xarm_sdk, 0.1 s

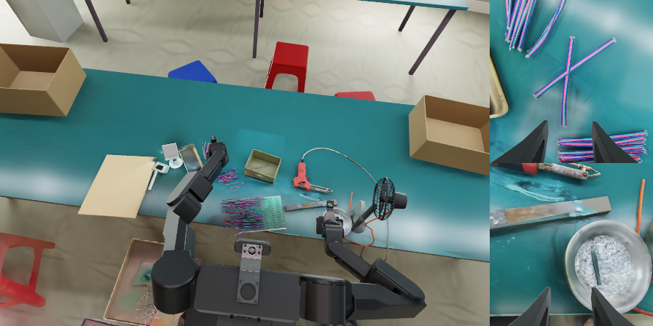R 350 -316 104, 57 -11 -82, 1 -99 14, 35. L 614 198 42, 13 6 -99, 35 -94 -1, 38. Camera -102 18 1269, 52 3 -86, 10 -99 2
right.set_servo_cartesian([350.3, -316.4, 103.5, 170.0, -34.0, 6.2])
right.set_gripper_position(298)
left.set_servo_cartesian([614.2, 198.2, 42.3, -179.3, -8.2, 20.3])
left.set_gripper_position(319)

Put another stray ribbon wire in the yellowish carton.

right.set_servo_cartesian([350.4, -316.4, 103.5, 170.1, -34.0, 6.2])
right.set_gripper_position(300)
left.set_servo_cartesian([609.2, 203.7, 30.2, -180.3, -6.4, 22.9])
left.set_gripper_position(330)
